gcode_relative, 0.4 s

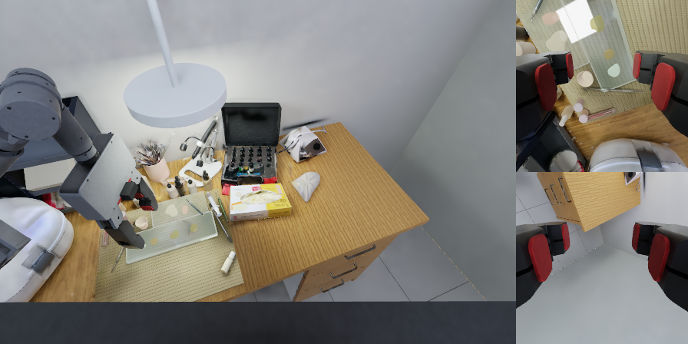R 342 -504 479, 59 0 -81, 81 2 59, 106. L 492 345 98, 0 -4 -100, -100 10 0, 106. Base. Head 0 50. Camera 136 2 758, 65 0 -76, 0 -100 0

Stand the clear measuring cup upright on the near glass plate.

T2 G91 G1 X18.2 Y36.7 Z3.7 A0.6 B0.1 C-2.7 S106.0
